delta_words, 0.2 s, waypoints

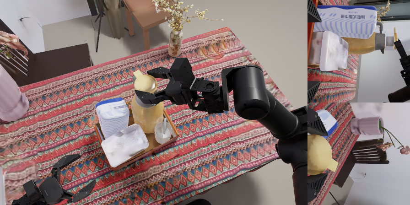R -36 595 366, -78 47 42, 47 -1 88, 78. L -230 787 129, 77 18 62, 63 -1 -78, 107. Camera 925, 0 90 44, 100 0 0

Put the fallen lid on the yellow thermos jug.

R down 8 tipaway 0 close 13 L right 0 open 1
